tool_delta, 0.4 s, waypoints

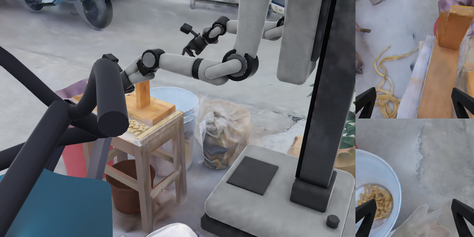R 46 598 1635, -57 67 48, 46 -22 86, 89. L -253 574 1153, -73 63 26, 50 24 84, 89. Base. Camera 691, 0 50 86, 100 0 0

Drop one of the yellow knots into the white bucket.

R486495514500500500500 L485505513 B499500500
